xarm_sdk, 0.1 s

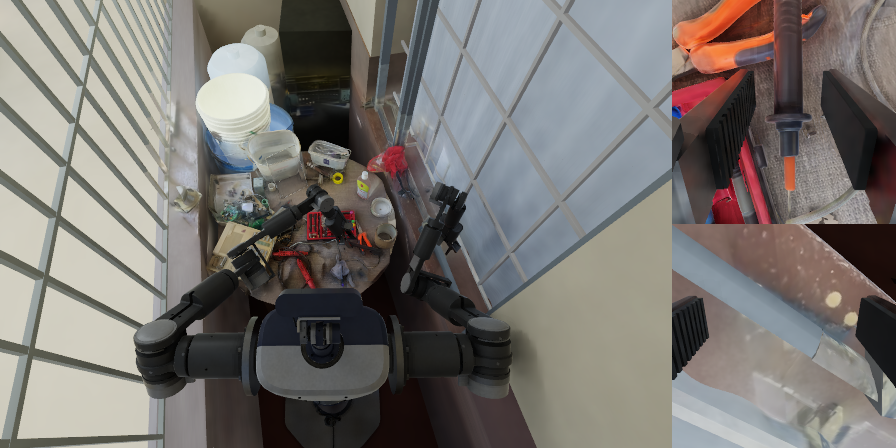R 462 -428 115, 2 -3 -100, 68 74 -1, 74. L 523 -89 49, -11 -40 -91, -97 26 1, 36. Camera -151 -33 1369, 50 0 -87, -1 -100 -1
right.set_servo_cartesian([462.2, -427.8, 115.4, -179.3, 1.9, 137.5])
right.set_gripper_position(842)
left.set_servo_cartesian([522.7, -89.0, 49.1, 179.7, -24.8, -104.8])
left.set_gripper_position(413)

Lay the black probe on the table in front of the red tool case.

right.set_servo_cartesian([462.1, -427.8, 115.4, -179.3, 1.9, 137.6])
left.set_servo_cartesian([521.1, -91.5, 39.5, 179.8, -24.8, -105.1])
left.set_gripper_position(432)
